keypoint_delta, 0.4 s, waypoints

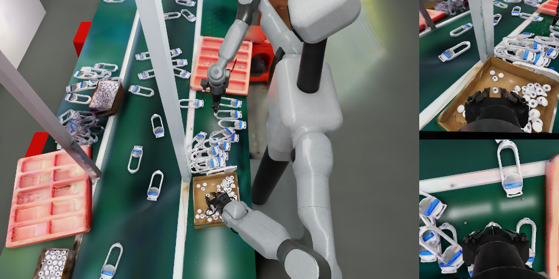R 39 1240 905, 0 100 0, 15 0 99, 6. L -1 1228 424, -38 76 53, 82 0 58, 27. Camera 1272, 0 86 51, 100 0 0

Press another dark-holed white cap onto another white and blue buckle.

R500496501497500485502499515 L497520505506500503498500498
